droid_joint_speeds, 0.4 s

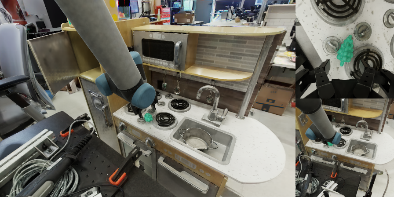R joints -186 -45 111 -167 -93 -76, 612 62 134, 18 -7 -98, 92 -34 19, 62. Camera 196 -323 578, 62 57 -54, 65 -76 -5

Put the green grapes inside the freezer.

[0.00, 0.03, -0.01, -0.01, 0.00, -0.02, 0.33]
